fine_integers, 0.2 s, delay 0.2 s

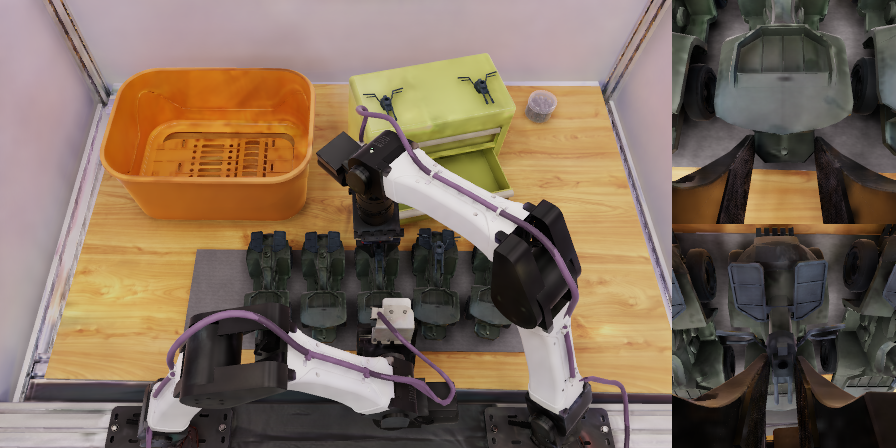R 278 -37 116, 18 -7 -98, 1 -100 7, 17. L 148 -42 42, 91 2 -42, 2 -100 -1, 42. Camera -183 21 969, 51 2 -86, 1 -100 -1
27827,-3699,11602,30592,249,2765,1658,14776,-4192,4186,-26262,-86,-16851,4202

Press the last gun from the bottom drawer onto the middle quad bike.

27821,-3662,10196,30605,258,2718,0,14775,-4180,4177,-26262,-86,-16851,2892
